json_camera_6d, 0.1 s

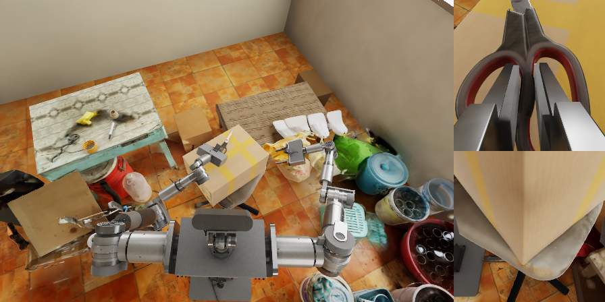R 314 34 1456, -86 22 45, 4 -87 50, 79. L -35 -9 1389, 39 -26 88, 84 49 -23, 8. Camera 1440, 2 -48 -88
{"right": {"position": [0.314, 0.034, 1.456], "rotation": [-0.505, -0.446, -0.739, 0.038, -0.867, 0.497], "gripper": 0.079}, "left": {"position": [-0.035, -0.009, 1.389], "rotation": [0.374, -0.831, -0.412, 0.842, 0.491, -0.226], "gripper": 0.008}}

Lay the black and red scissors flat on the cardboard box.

{"right": {"position": [0.311, 0.037, 1.457], "rotation": [-0.509, -0.450, -0.734, 0.041, -0.864, 0.502], "gripper": 0.080}, "left": {"position": [0.008, 0.033, 1.371], "rotation": [0.413, -0.806, -0.424, 0.792, 0.548, -0.269], "gripper": 0.000}}
